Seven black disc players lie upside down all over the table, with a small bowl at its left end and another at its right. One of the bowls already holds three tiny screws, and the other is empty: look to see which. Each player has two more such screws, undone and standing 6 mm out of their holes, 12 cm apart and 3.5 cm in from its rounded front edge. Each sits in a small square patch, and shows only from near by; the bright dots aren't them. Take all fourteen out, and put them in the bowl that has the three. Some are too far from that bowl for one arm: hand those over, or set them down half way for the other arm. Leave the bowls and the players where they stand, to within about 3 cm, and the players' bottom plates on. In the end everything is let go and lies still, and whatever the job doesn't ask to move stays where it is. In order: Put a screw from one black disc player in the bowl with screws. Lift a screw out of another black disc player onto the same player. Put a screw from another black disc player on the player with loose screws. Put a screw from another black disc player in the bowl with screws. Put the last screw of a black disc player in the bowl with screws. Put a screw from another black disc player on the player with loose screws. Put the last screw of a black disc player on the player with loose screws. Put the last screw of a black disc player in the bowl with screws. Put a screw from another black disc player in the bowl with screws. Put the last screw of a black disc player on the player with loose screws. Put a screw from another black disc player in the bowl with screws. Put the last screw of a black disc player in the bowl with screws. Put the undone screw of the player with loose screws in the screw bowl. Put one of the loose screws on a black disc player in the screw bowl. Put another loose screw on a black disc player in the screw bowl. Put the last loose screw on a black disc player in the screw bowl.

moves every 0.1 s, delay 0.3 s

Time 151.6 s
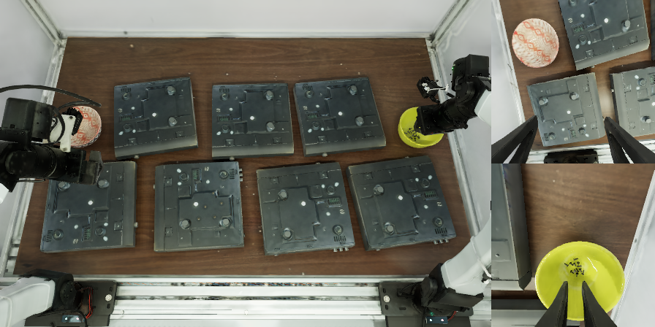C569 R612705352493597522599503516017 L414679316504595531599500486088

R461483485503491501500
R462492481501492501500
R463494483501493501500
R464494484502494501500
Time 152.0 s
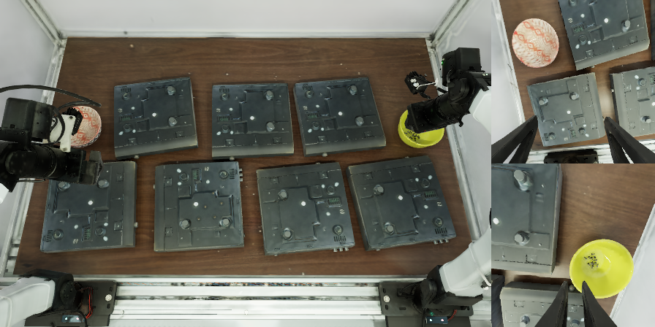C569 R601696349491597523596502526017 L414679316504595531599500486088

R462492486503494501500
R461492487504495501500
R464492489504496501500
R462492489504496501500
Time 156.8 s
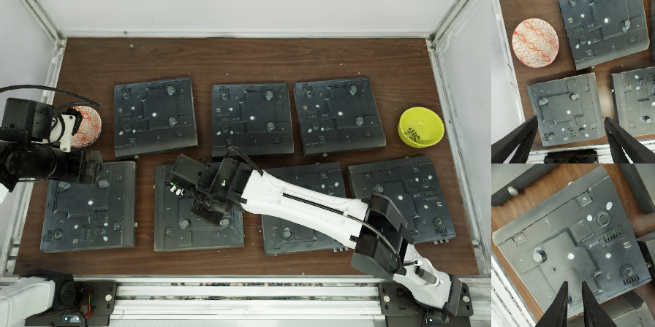C569 R478701298473596510540502592017 L414679316504595531599500486088

R494506501
R494506501
R494506501
R495505501
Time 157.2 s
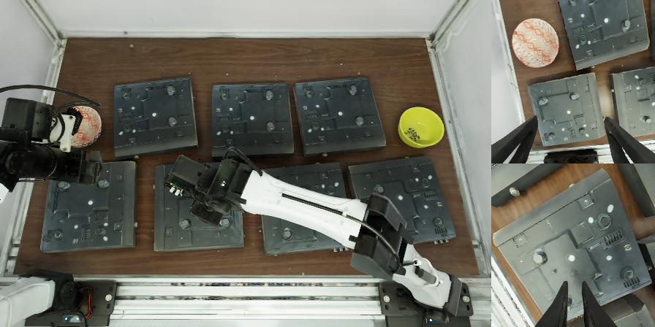C569 R478701298472596510539501592017 L414679316504595531599500486088

R496503500
R497500499
R498498499
hold
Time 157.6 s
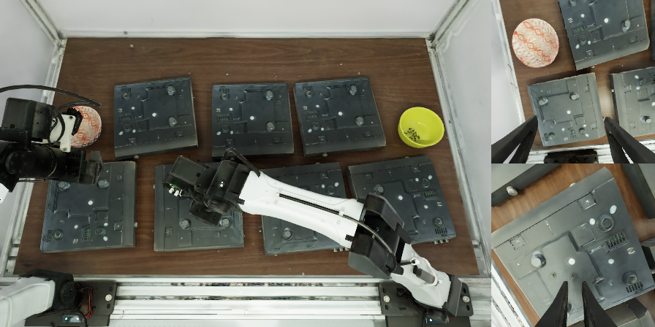C569 R477703299472595510538501593017 L414679316504595531599500486088

hold
hold
hold
R502503500
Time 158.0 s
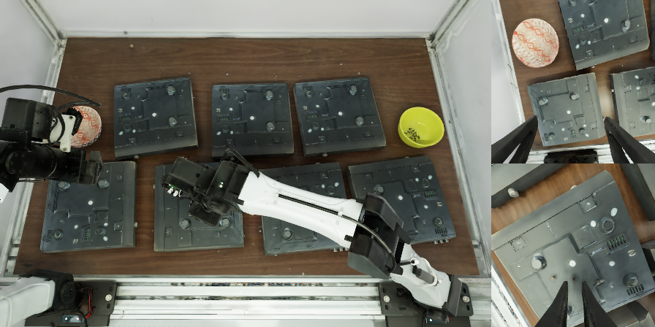C569 R476703299471595510537501593017 L414679316504595531599500486088

R502507499
R503510499
R503507499
R500504500
R499502500
R498502500
R499502500
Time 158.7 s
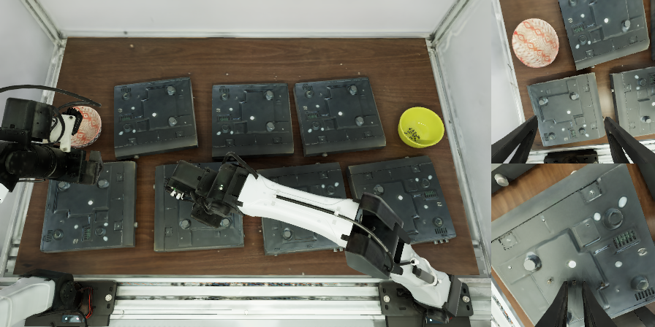C569 R478707298473596510537501593017 L414679316504595531599500486088

hold
R502502499
R503502499
R503502499
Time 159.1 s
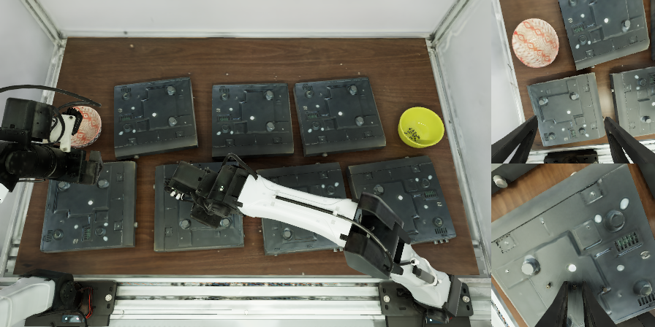C569 R477708298471595510537501593017 L414679316504595531599500486088

R503502499
R504502498
R503502498
R503502499
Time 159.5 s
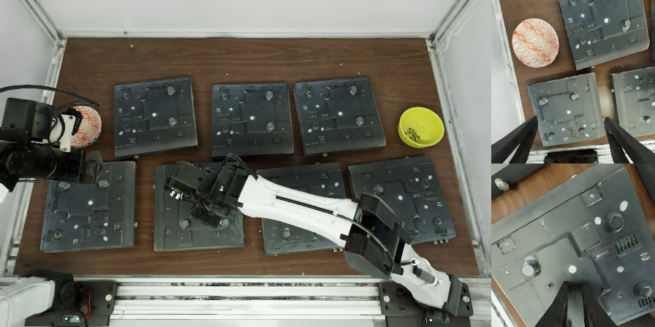C569 R476708299470595511537501593017 L414679316504595531599500486088

R503502499
R503501499
R503502499
R503502499
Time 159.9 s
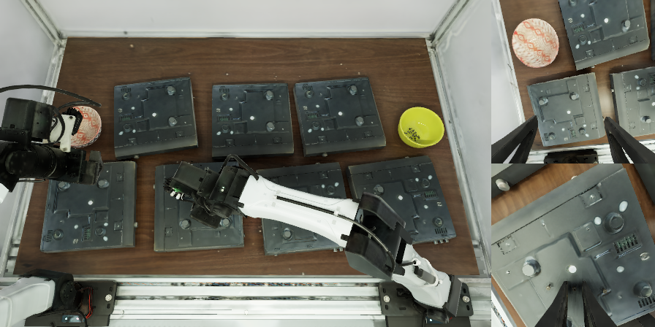C569 R476708299470595511537501593017 L414679316504595531599500486088

R503501498
R503500499499501498483
R502499499499501498483
R502499501499501498492
R503499502
R502499502
R500499503
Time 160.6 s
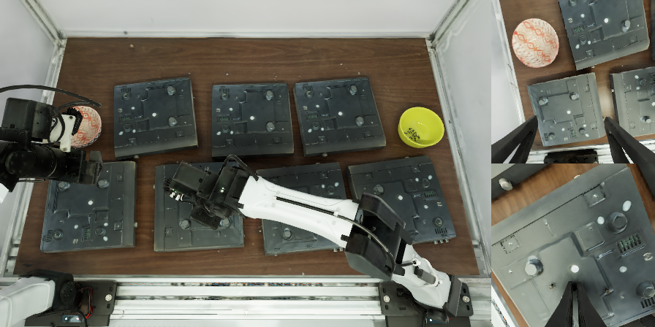C569 R476708298470595510537502593004 L414679316504595531599500486088

R500499503
R499498503
R497499504
R497499504
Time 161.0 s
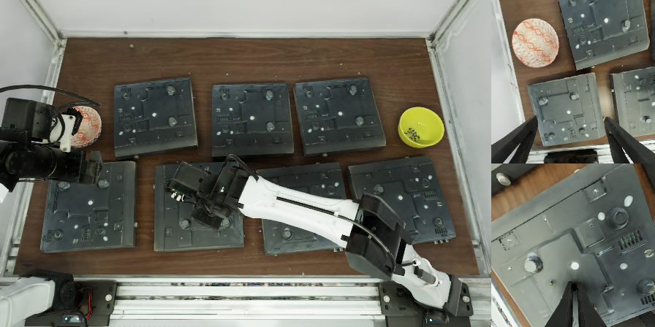C569 R477708297472595509537502593004 L414679316504595531599500486088

R497498503
R497498502
R497498502
R497498502
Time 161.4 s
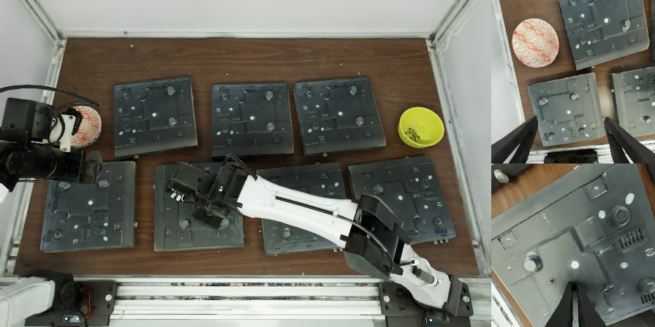C569 R478708297473596509537502593004 L414679316504595531599500486088

R497498502
R497486501
R497475501
R497467501
R501465500
R506473498
R509483497499499496496
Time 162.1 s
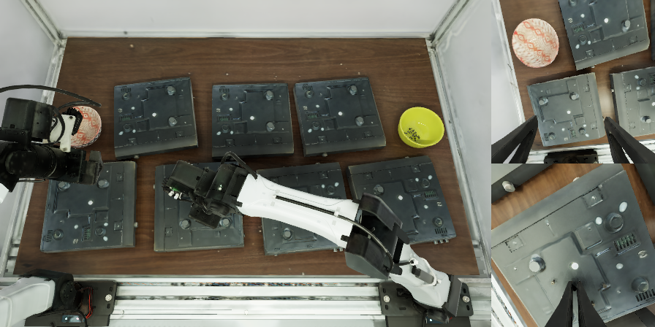C569 R476704298470595510537502593004 L414679316504595531599500486088

R519491500499501495496
R527495504499502496496
R538496509499505496496
R545487516500507499496
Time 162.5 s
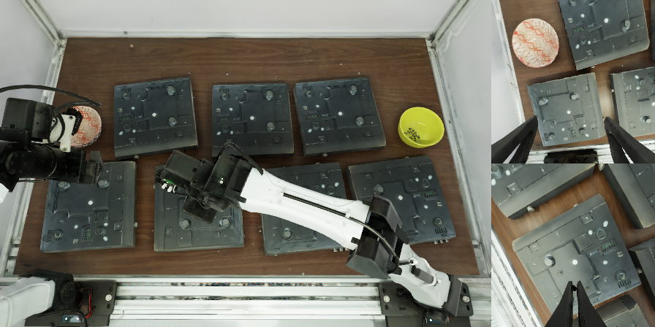C569 R474694298468594510537502593004 L414679316504595531599500486088

R543472522502509505496
R540465524504509508496
R536468521504509508496
R536476519503508506496
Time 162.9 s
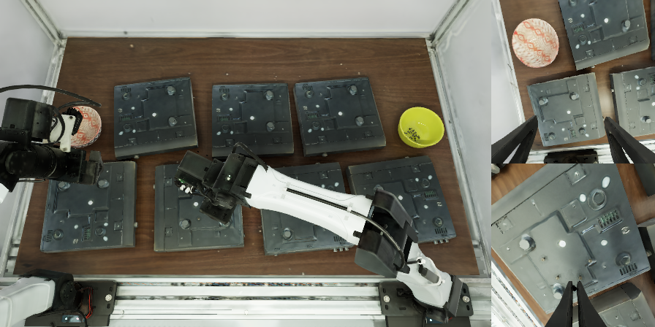C569 R487701300479598507542502591004 L414679316504595531599500486088

R538482518503508505496
R539485517502508504496
R541484518503508504496
R540481518503508505496
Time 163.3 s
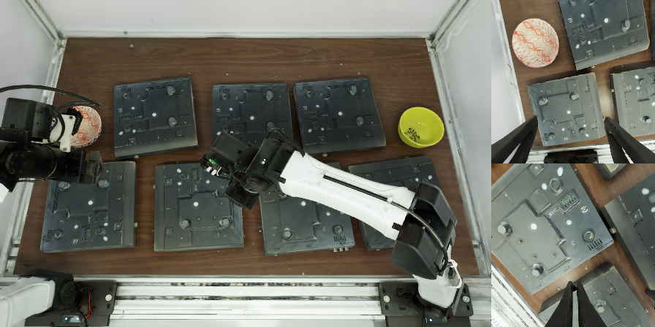C569 R499697306477597511550502586004 L414679316504595531599500486088

R539482517503507504496
R540483517503507504496
R540485517503506504496
R541487514502506503496
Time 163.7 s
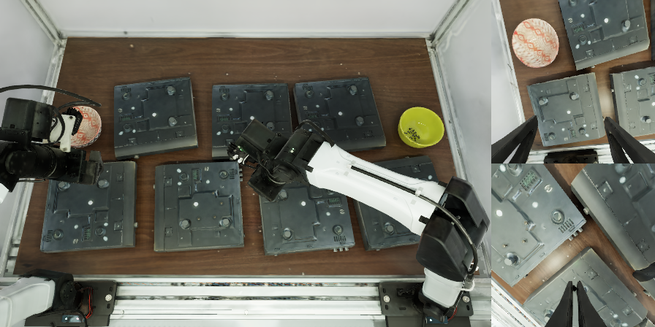C569 R512696312479597513559502581004 L414679316504595531599500486088

R541487515503505503496
R541487514503505503496
R540488513502504503496
R540488513502504503496
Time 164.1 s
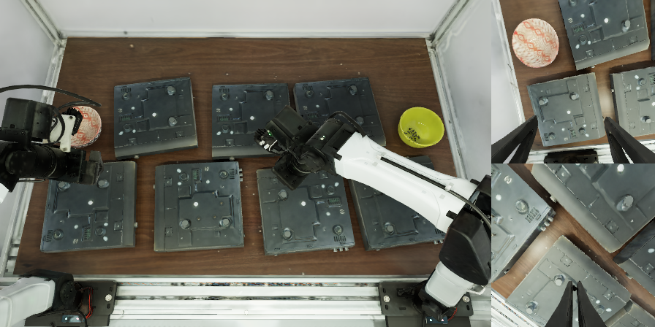C569 R525695318480597515568502574004 L414679316504595531599500486088

R540489513502504503496
R540490511502504502496
R541490511502504502496
R541490512502504502496
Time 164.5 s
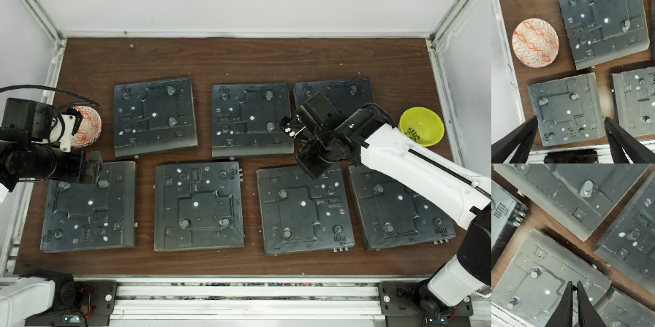C569 R538695324482597517574502567004 L414679316504595531599500486088

R540491511502504502496
R540491511502504502496
R540492510502503501496
R539491509502503501496
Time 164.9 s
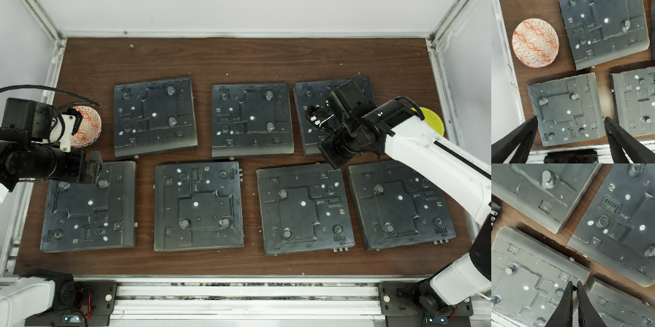C569 R551694329483597519580502560004 L414679316504595531599500486088

R540492509502503501496
R541492509501504501496
R540492508501503501496
R540492508501504501496
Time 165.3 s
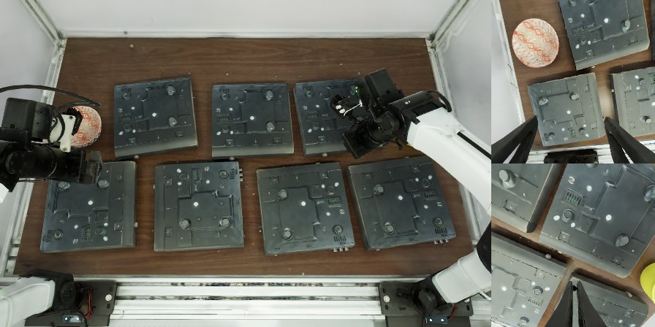C569 R564694335485597521585502553004 L414679316504595531599500486088

R540492508501503501496
R537492509500503501496
R538492511500503501496
R538494513500503501496
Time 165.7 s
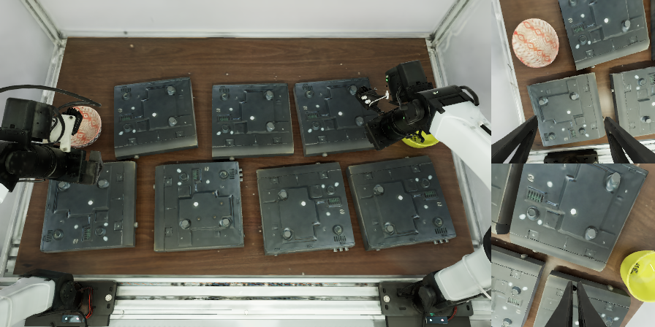C569 R577694340487597522589501545004 L414679316504595531599500486088

R537498511499503501496
R538501510498504501496
R537501510498504501496
R535501510499504501496
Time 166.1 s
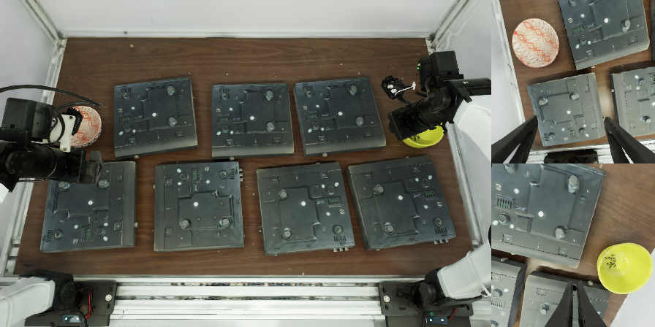C569 R591692345489596525593501537004 L414679316504595531599500486088

R533510509499504501496
R530517508499504501496
R526521508499503501496
R517514508
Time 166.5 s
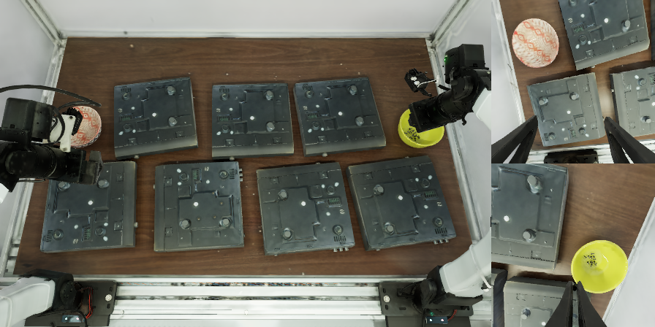C569 R605694351492597525596501528004 L414679316504595531599500486088

R509513507502501501496
R503512507503502500496
R502514505503503500496
R502518501501504501496
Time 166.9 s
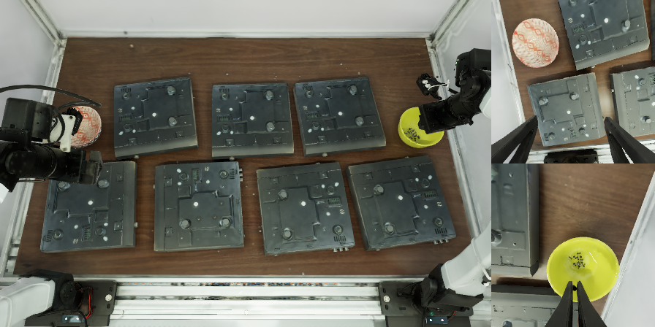C569 R612700351493597521597502522004 L414679316504595531599500486088

R502518498500504501496
R502515498500503500496
R502513498500503500496
R501513497
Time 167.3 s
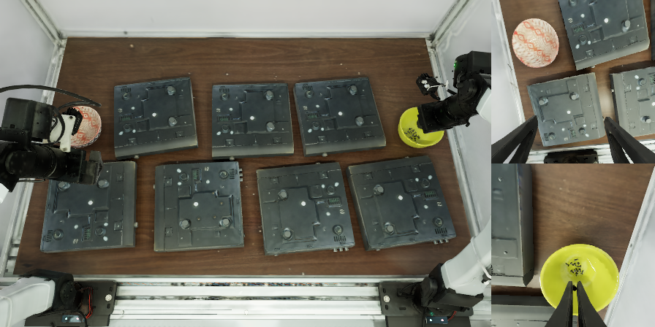C569 R612704354493597524598502520004 L414679316504595531599500486088

R501513497499503500496
R501513496
R500509496
R500507495
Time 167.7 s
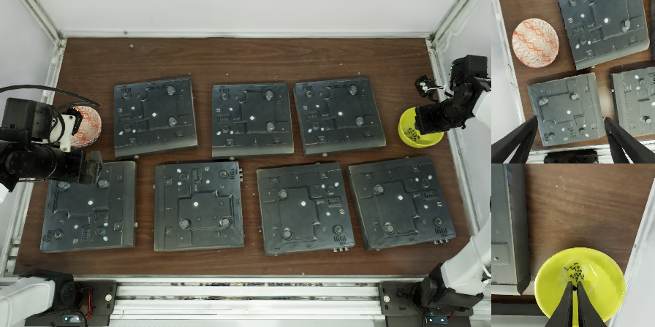C569 R613707354494597525598502518004 L414679316504595531599500486088

R500505495
R501504495
R500504495
R500504494
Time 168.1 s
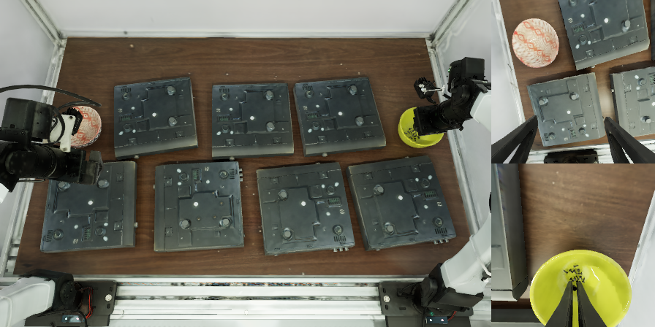C569 R613709354494597525599502516004 L414679316504595531599500486088

R500503495
R501501497
hold
R501498501
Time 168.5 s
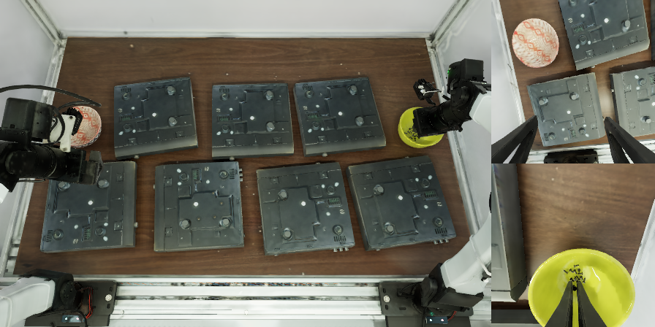C569 R612710353493597524599503516004 L414679316504595531599500486088

R500498500
R500498500
R500498500
R500497500
R500498500
R500497501
R500497501
R500498501501500500514
R500497501501500500514
R500498501501500500512
R500498500
R500497501
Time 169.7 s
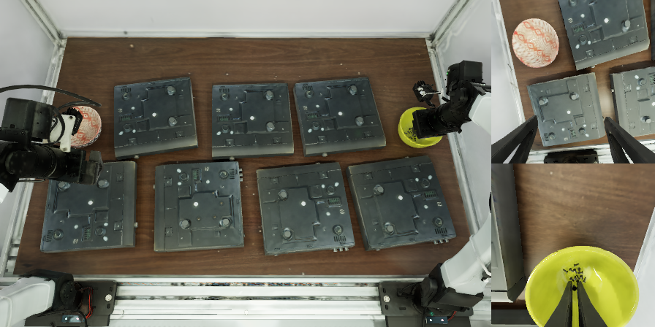C569 R613710353494597523599502516011 L414679316504595531599500486088

R500498500
R500486501
R500474501
R497466499500499500500
